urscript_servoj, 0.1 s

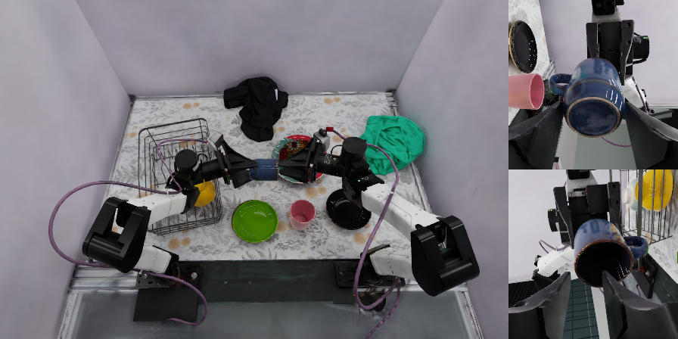R joints 20 71 35 27 -50 85, 247 -46 252, 32 94 -12, -7 -10 -99, 35. L joints -22 81 29 52 50 -90, 254 39 229, 31 -95 0, 0 0 100, 64. Camera -181 17 960, 51 2 -86, 0 -100 -3
servoj([0.3557, 1.2426, 0.6168, 0.4629, -0.8749, 1.4883]) # right
rq_move(157) # right
servoj([-0.3821, 1.4193, 0.5081, 0.9029, 0.8811, -1.5669]) # left
rq_move(73) # left

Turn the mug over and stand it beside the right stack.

servoj([0.4048, 1.2529, 0.6557, 0.4864, -0.8067, 1.4771]) # right
rq_move(154) # right
rq_move(190) # left
